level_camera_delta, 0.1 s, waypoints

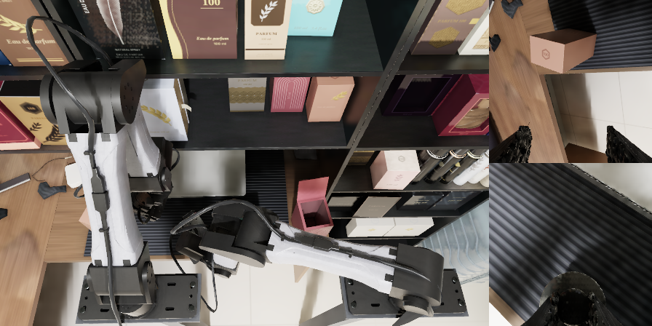R -148 1052 311, -41 73 55, 80 -1 60, 21. L -269 819 313, -51 85 10, 83 52 -21, 53. Camera 1132, 0 89 47, 100 0 0

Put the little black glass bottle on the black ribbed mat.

R508518497496500497494 L500500500500502500500
